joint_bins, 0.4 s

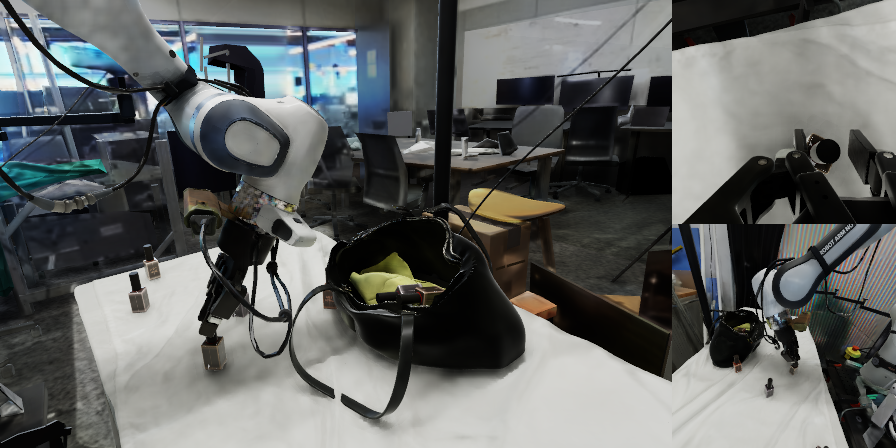R joints 2 18 3 -121 9 109 12, 430 73 79, -51 11 -85, 23 97 -1, 36. Camera 317 -473 397, 51 80 -32, 83 -55 -4

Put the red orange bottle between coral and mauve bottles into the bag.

128 128 128 128 128 128 128 108
